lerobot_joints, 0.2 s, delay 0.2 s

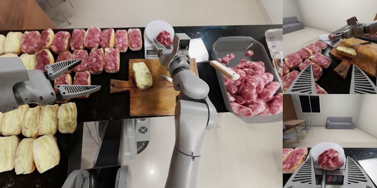R joints -98 4 11 -124 -8 -43 15, 607 -296 65, 91 -1 -41, -1 -100 0, 102. L joints 103 67 2 -143 -55 36 -10, 416 29 129, 47 -70 -53, -83 -56 0, 119. Camera 230 -134 494, 27 -6 -96, -8 -100 4
{"right_j1.pos": -98.4, "right_j2.pos": 4.5, "right_j3.pos": 10.8, "right_j4.pos": -123.8, "right_j5.pos": -8.3, "right_j6.pos": -42.7, "right_j7.pos": 15.4, "right_grip.pos": 85, "left_j1.pos": 103.3, "left_j2.pos": 67.3, "left_j3.pos": 1.8, "left_j4.pos": -142.7, "left_j5.pos": -54.9, "left_j6.pos": 35.9, "left_j7.pos": -9.5, "left_grip.pos": 99}

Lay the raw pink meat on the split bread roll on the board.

{"right_j1.pos": -96.6, "right_j2.pos": 4.4, "right_j3.pos": 10.8, "right_j4.pos": -120.6, "right_j5.pos": -8.4, "right_j6.pos": -41.1, "right_j7.pos": 14.9, "right_grip.pos": 86, "left_j1.pos": 103.3, "left_j2.pos": 67.3, "left_j3.pos": 1.8, "left_j4.pos": -142.7, "left_j5.pos": -54.9, "left_j6.pos": 35.9, "left_j7.pos": -9.5, "left_grip.pos": 99}
